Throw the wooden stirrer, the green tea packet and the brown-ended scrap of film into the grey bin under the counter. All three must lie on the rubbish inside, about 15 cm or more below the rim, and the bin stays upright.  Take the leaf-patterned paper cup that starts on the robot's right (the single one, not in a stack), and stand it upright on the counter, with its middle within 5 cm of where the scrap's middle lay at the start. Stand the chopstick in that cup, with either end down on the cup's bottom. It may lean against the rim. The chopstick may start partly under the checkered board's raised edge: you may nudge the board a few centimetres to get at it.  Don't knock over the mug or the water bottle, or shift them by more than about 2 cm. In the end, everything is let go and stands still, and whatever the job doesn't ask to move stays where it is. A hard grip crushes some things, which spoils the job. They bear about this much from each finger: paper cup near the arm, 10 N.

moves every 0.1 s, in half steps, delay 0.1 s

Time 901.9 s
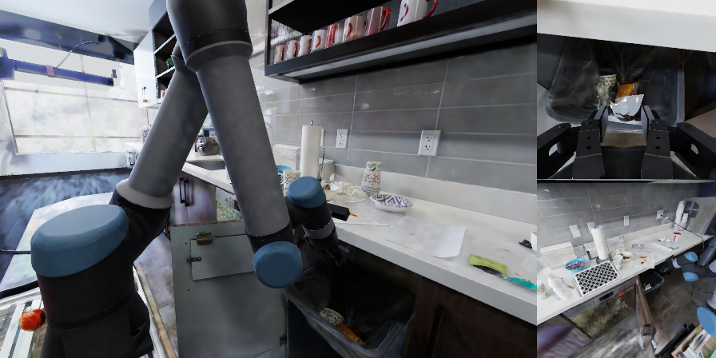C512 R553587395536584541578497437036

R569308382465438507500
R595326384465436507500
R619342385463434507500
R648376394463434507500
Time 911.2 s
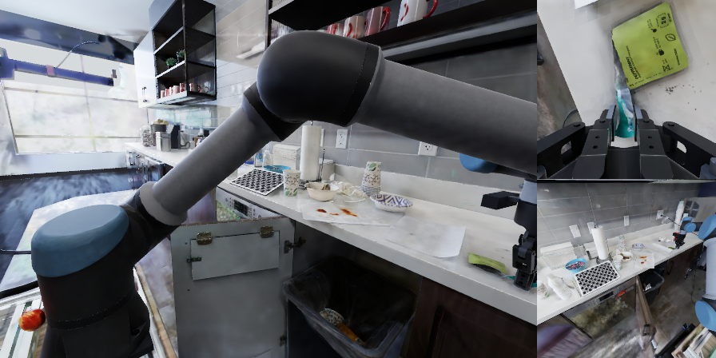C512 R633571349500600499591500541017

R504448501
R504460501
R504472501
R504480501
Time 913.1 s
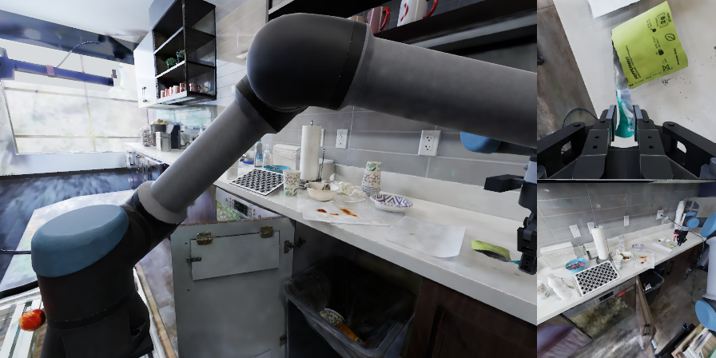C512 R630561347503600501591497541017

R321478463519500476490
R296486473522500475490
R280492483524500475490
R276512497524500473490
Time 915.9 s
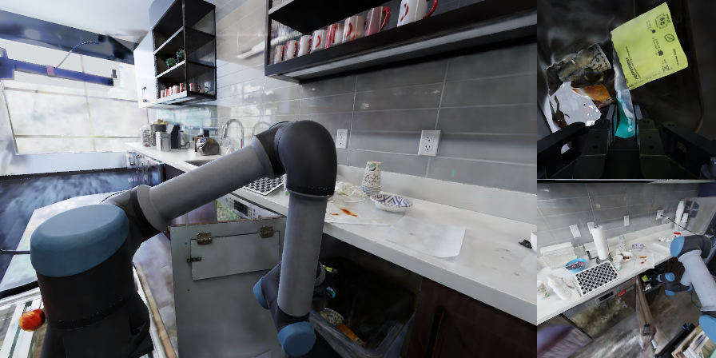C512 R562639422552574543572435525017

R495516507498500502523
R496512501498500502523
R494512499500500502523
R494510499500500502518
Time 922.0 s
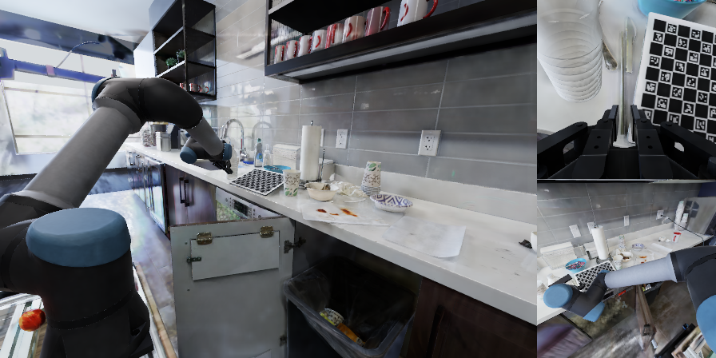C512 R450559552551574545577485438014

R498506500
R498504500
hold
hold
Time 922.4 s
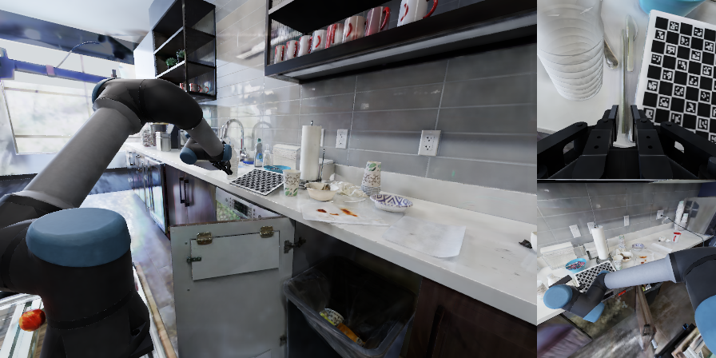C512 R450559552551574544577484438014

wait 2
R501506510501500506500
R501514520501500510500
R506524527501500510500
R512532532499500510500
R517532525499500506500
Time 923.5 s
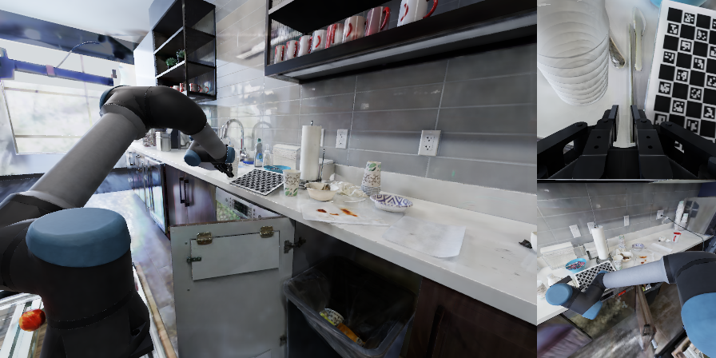C512 R451564556547576544578488438014

R526504487
R520502489
R515496492
R505496495
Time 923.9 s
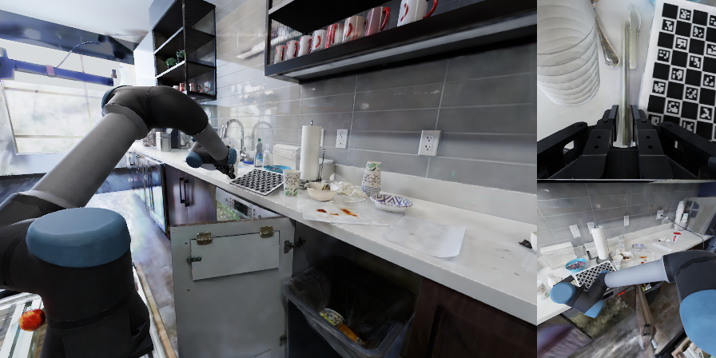C512 R453566555547576544578488438014

R496498497
R496498499
R496498499
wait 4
R497498510
R493498519
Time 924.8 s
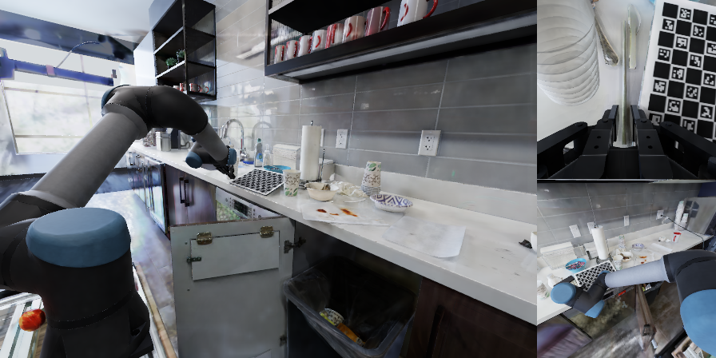C512 R453566555547576544578488438014

R502502527
R510506532
R519508521
R525508512
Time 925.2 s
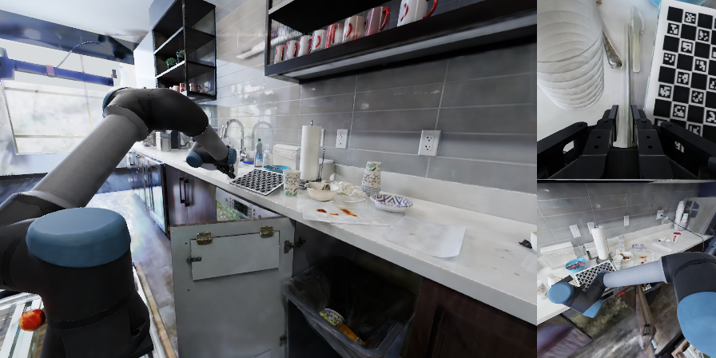C512 R453566557547576544578488438014

R528506500
R529504492
R523504491
R517502492
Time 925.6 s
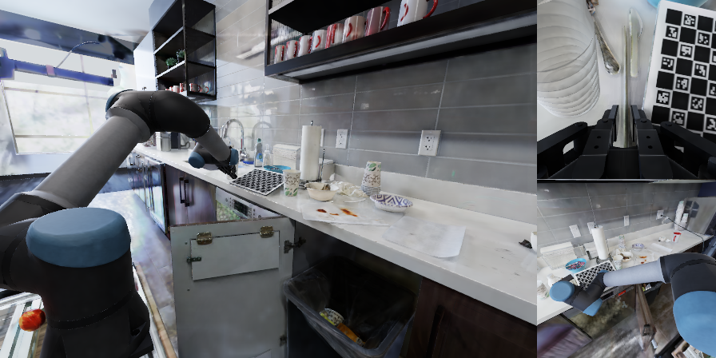C512 R455567558547576544578488438014

R506498499
R499498504
R497498506
R499498506
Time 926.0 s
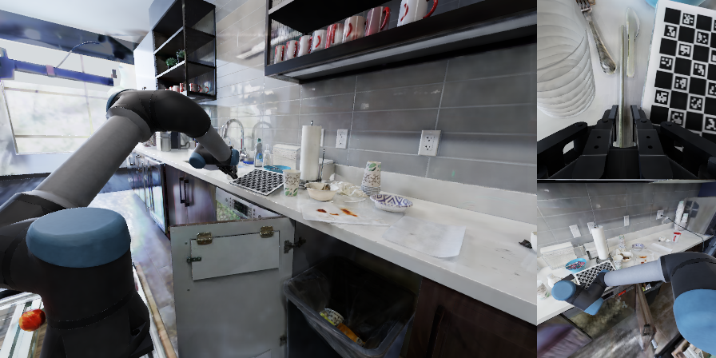C512 R456567557547576544578488438014

R499500504
hold
hold
hold
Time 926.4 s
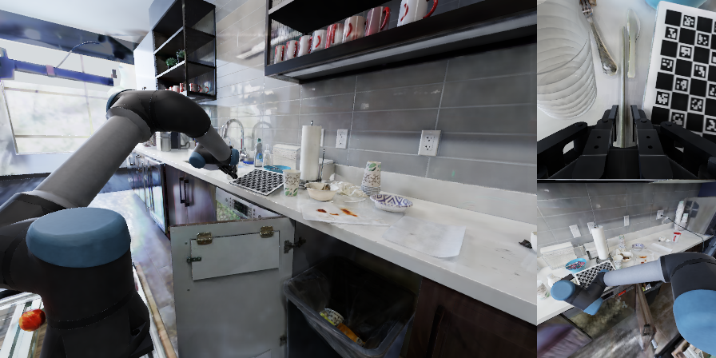C512 R456566558547576544578488438014

R500504502
R500506502
R498506502
R498506502
R498506502
R498506500
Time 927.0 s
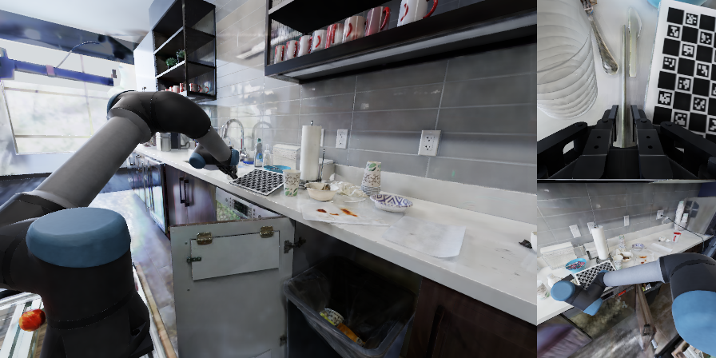C512 R456567558547576544578488438014

R500506500
R500506500
R500508500
R500510500
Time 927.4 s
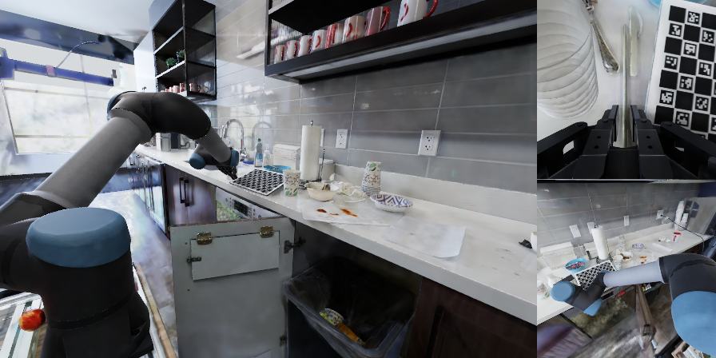C512 R456568558547576544578488438014

R500510500
R500508498
R500508498
R500508498
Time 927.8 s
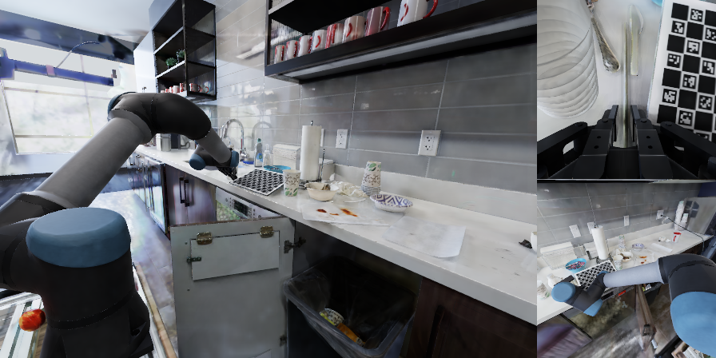C512 R456569558547576544578488438014

R500510498
R500510498
R500510498
R500510498
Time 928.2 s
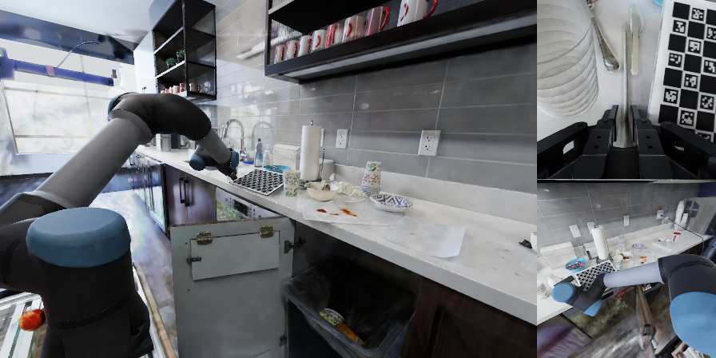C512 R456569559547576545578488438014

R501512496
R500500500
hold
hold
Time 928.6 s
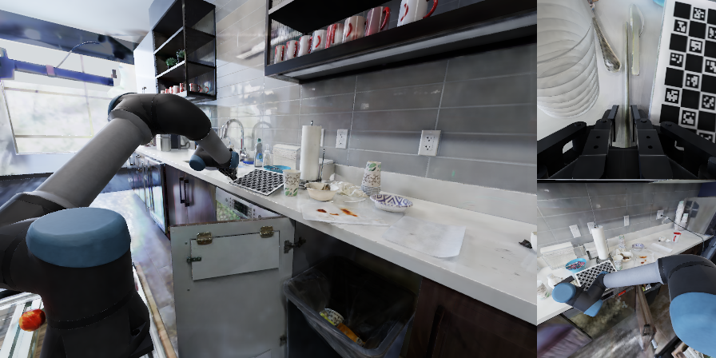C512 R456569559547576545578488438014

hold
R500502500
R500504500
R500504500500500500486
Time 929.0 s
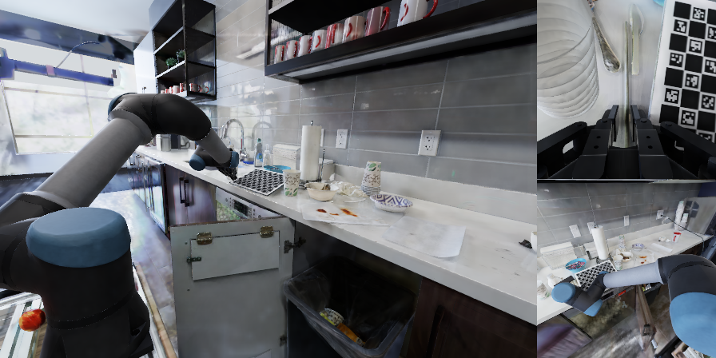C512 R456569559547576544578488438014

R500504500500500500486
R500504500500500500486
hold
hold
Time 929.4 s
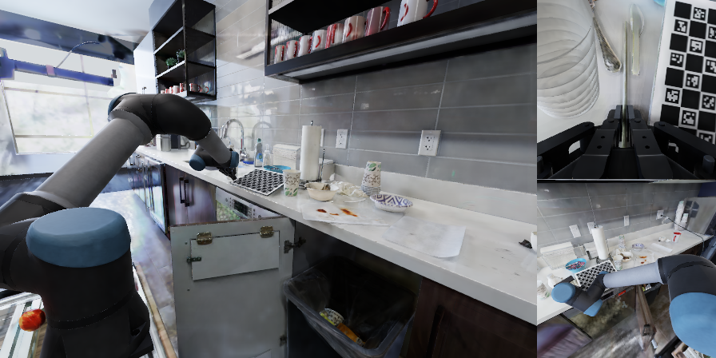C512 R456569559547576544578488438005

R500504500500500500495
R500504500500500500495
R500502500
R500502498
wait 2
R500500498
R500496498
R500490498
R500484498
R500482498
R500480500
R500480500
R500480500
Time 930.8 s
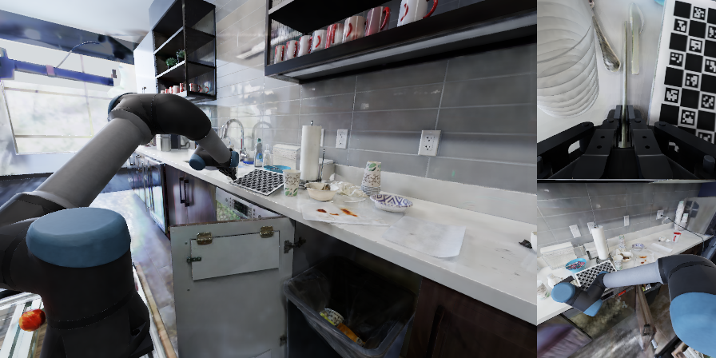C512 R456569558547577544578488438005

R500480502
R502480502
R502480502
R502480502
R500484502
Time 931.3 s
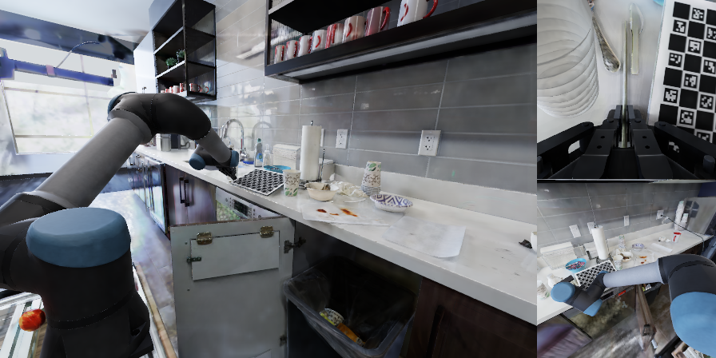C512 R456569558547577544578488438005

R502490502
R500494502
R500500500
hold
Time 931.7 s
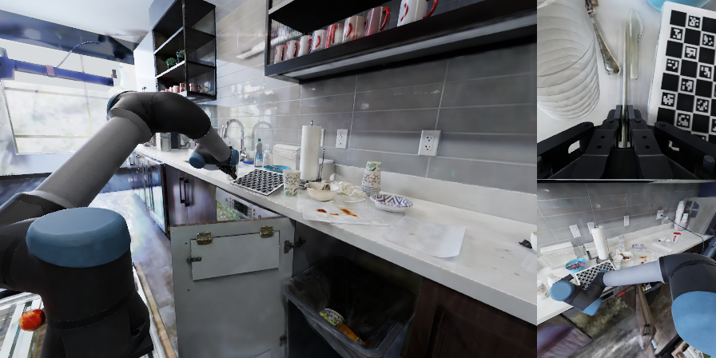C512 R456566559547576545578488438005

hold
R500504500
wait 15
R487488494
R475478488
R458456480
R447436474
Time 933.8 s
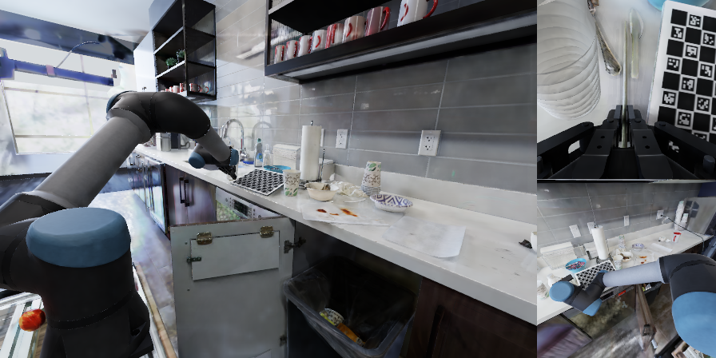C512 R455566558547576544577488438005

R455396476
R469362477
R509346467485480494495
R543342454467462489495
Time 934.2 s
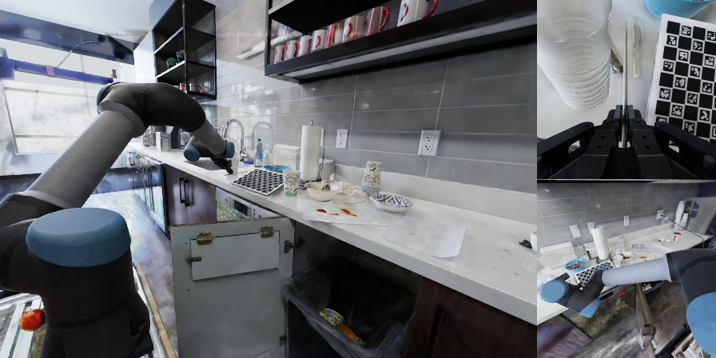C512 R450557556547576544578488438005

R580350436450440483495
R608360424436426479495
R627370415429416476495
R636374408425410475495
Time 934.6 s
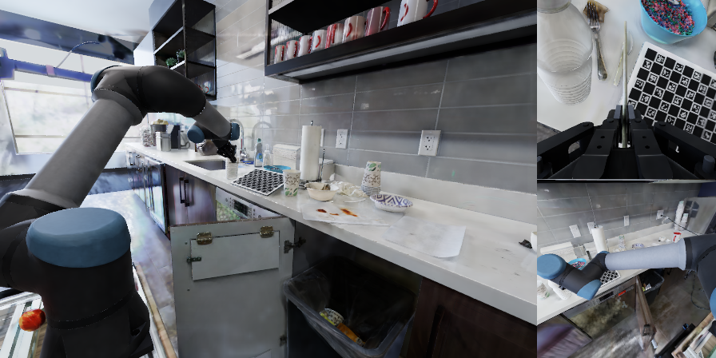C512 R460538548543582537589470464005

R641378405423408475495
R643380403423408475495
R645382401423408475495
R647386401423408475495
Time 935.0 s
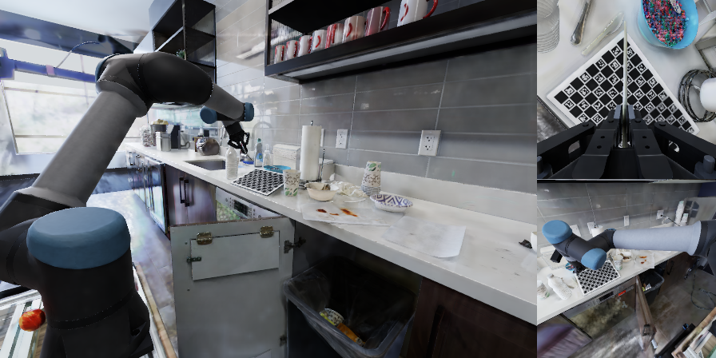C512 R475527539540588526590457506005

R649390400421408475495
R652392398421408475495
R654396396421406475495
R656398395421406475495
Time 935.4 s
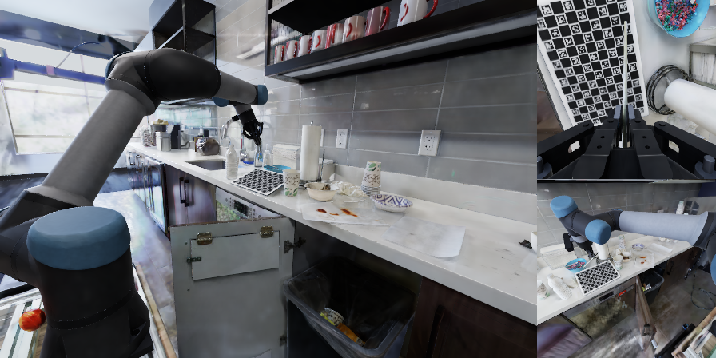C512 R493515527542590512574458553005

R656402395421408475495
R658404395421408473495
R647418401425414475495
R638430408431418476495
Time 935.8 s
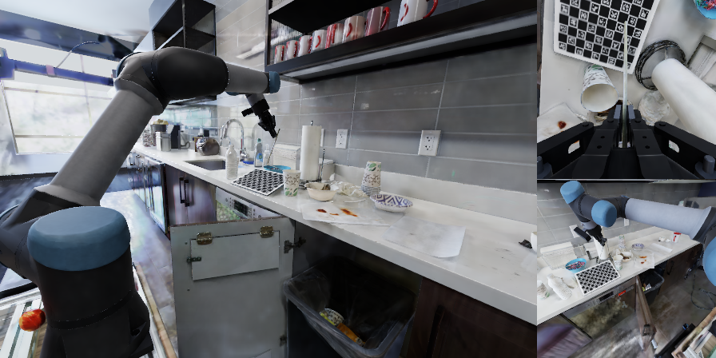C512 R512505516549587500542476587005

R621456418446438482495
R607480426461456487495
R587500440477474493495
R569514451489486494495
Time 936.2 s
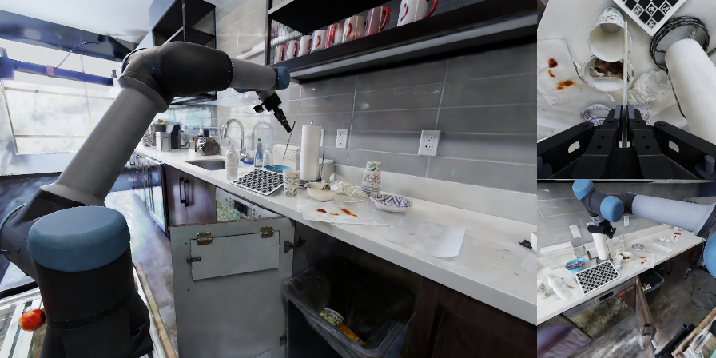C512 R527500506557582495514497599005

R545512466494494497495
R527506478
R514500486
R505496491
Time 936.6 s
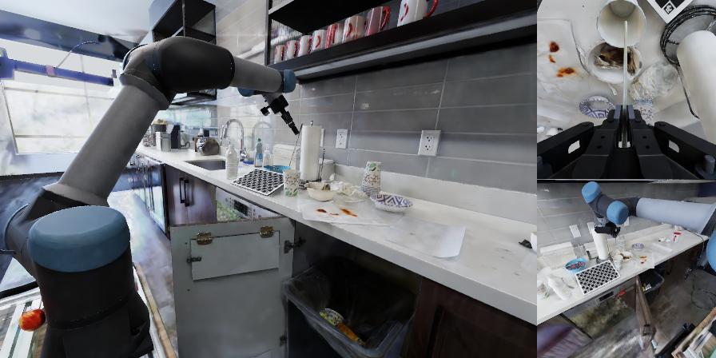C512 R534502502558581494510500600005

R503494492
R501494494
R501494494
R499494496
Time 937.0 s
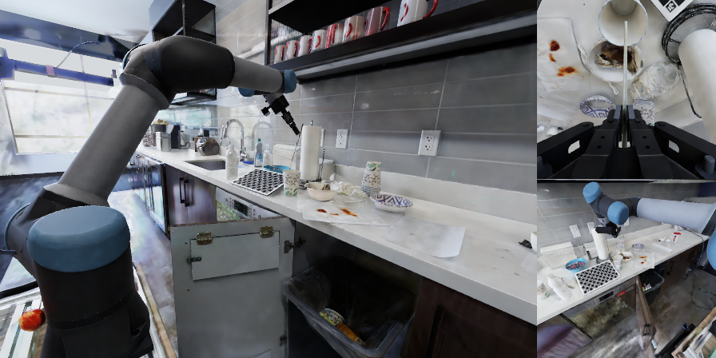C512 R534502501558581494510500600005

R498496498
hold
hold
hold
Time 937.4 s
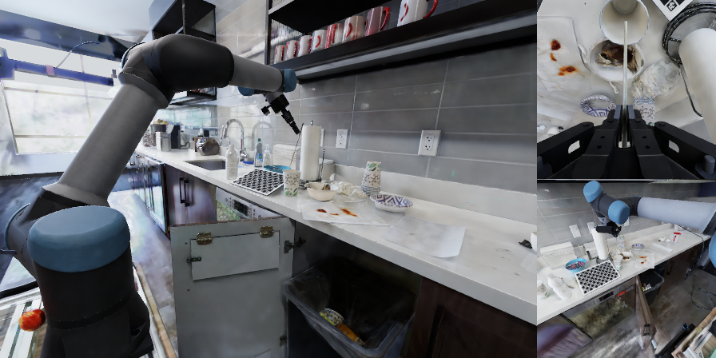C512 R534501501559581494510500600005

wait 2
R500518502
R500536502
R502564502
R502586502
R502604500
R500614500
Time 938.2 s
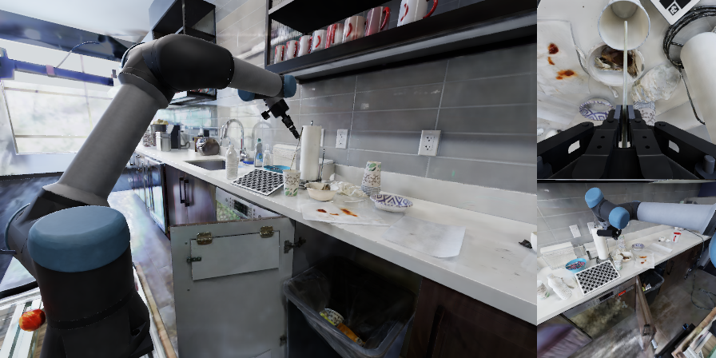C512 R534507501559581494510500600005

R500614500
R500612500
R500598500
R500586500
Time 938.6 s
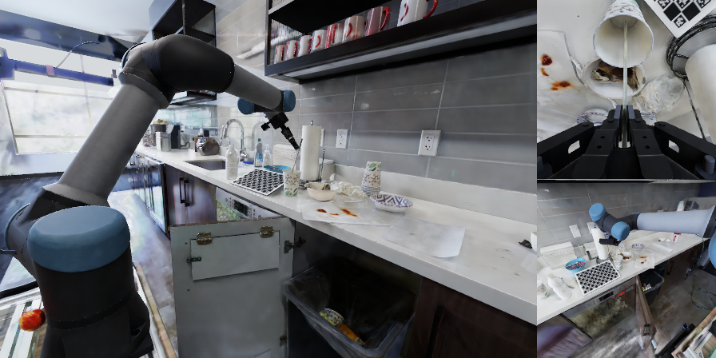C512 R534519501559581494510500600005

R500572500
R500562502
R500548502
R500536502
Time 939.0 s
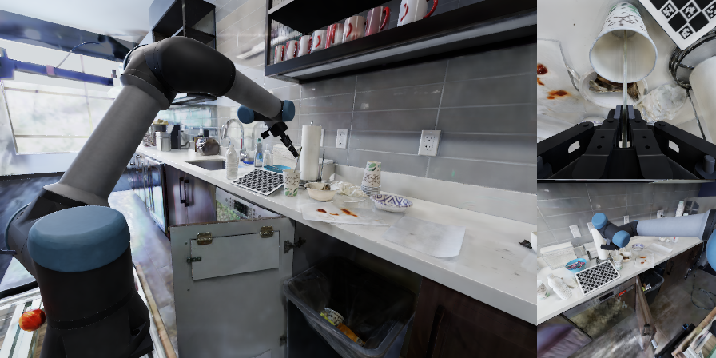C512 R534527501559581494510500600005

R500524502500500502521
R500518500500500502521
R500514502500500502521
R502512500500500500521
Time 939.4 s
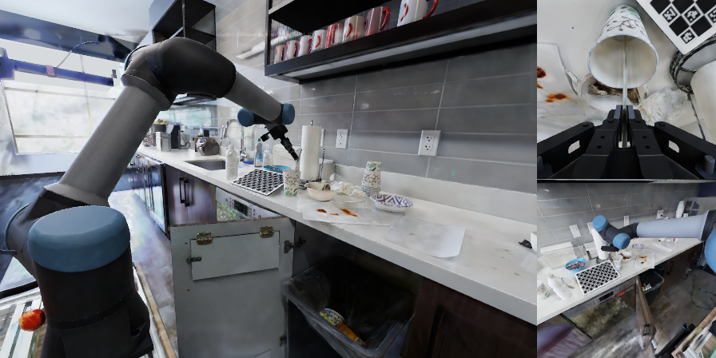C512 R534530501559581494510500600009

R502510500500500500513
R502506500
hold
hold
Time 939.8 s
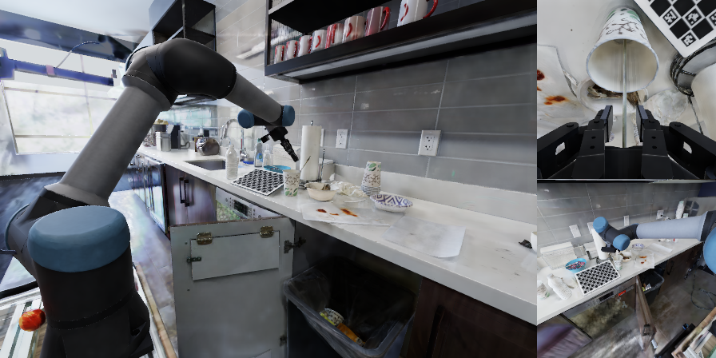C512 R534532501558581494510500600026

hold
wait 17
R490484501
R480470501
R467448503
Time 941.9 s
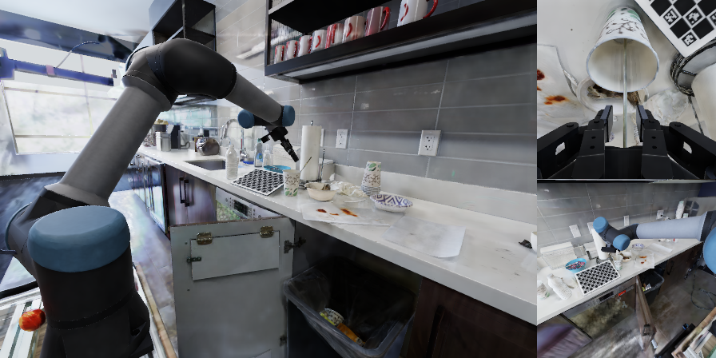C512 R534531501558581494510500600026

R457432504
R451402505
R445378506
R445364506
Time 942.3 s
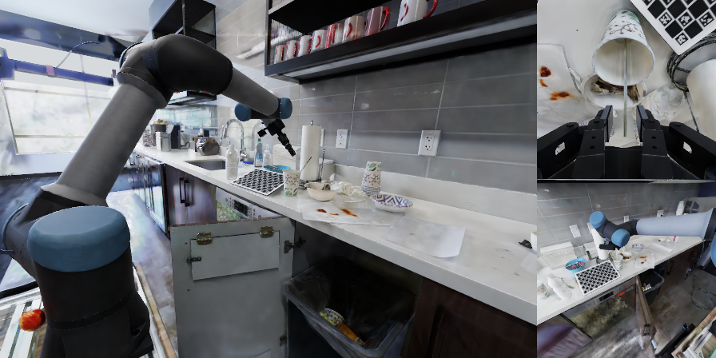C512 R529522501558581494510500600026

R445358506
R453376504
R461398503
R471430502
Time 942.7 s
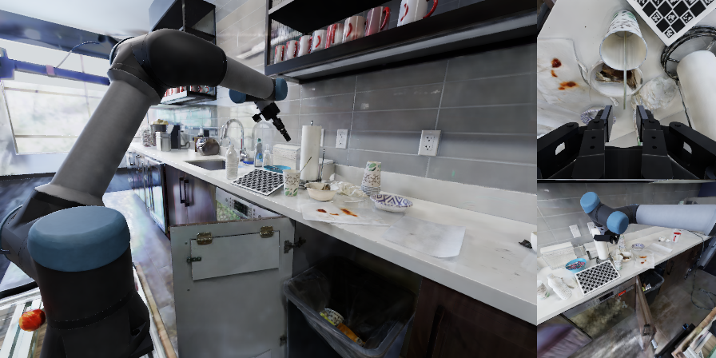C512 R524507502558581494510500600026

R482458501
R488478502
R494490501
R496494501
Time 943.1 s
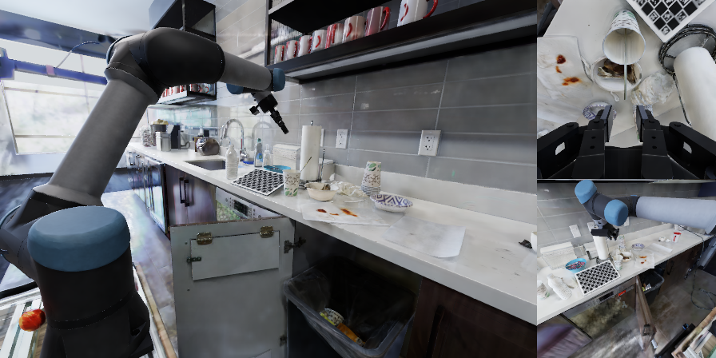C512 R522501502558581494510500600026

R496498501
hold
hold
hold
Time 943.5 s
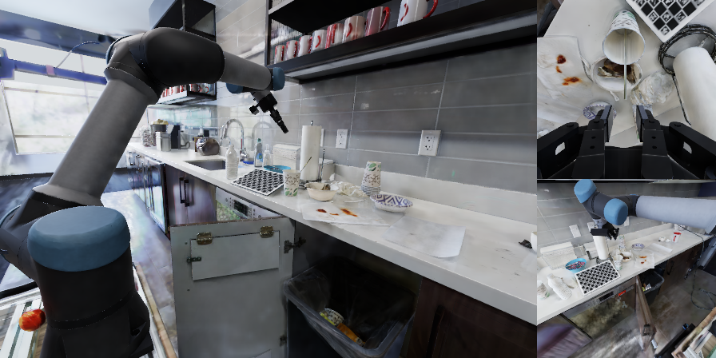C512 R521500502558581494510500600026

hold
hold
hold
hold
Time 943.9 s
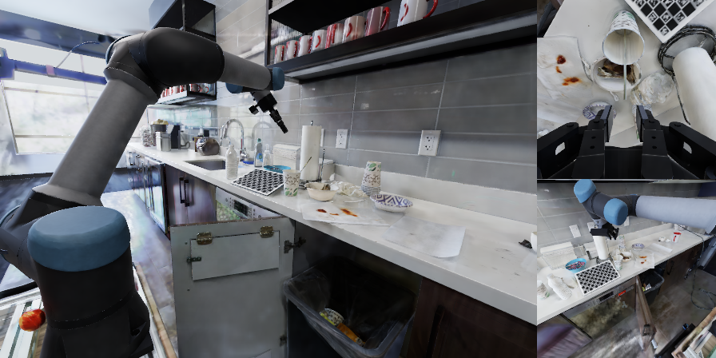C512 R521500502558581494510500600026

hold
hold
hold
hold
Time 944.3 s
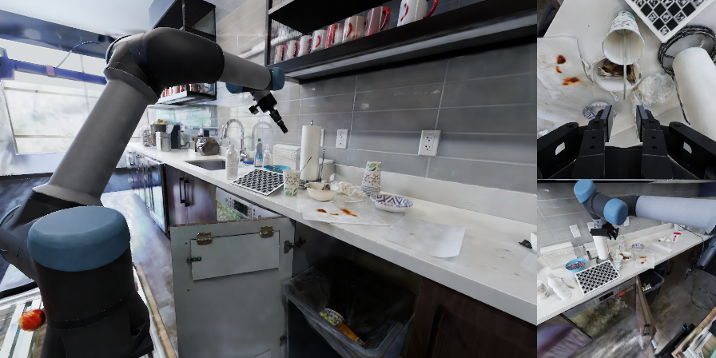C512 R521500502559581495510500600026

hold
hold
hold
hold
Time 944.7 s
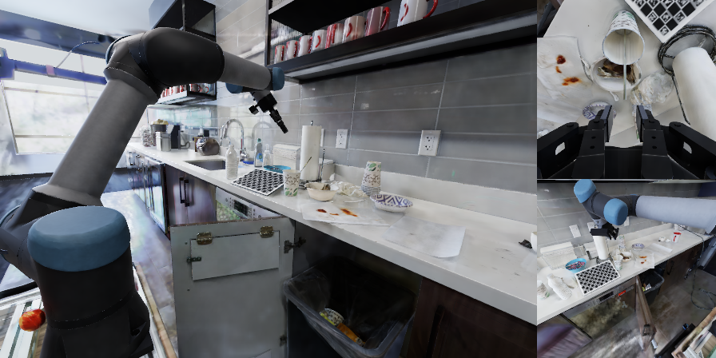C512 R521500502559581495510500600026

done
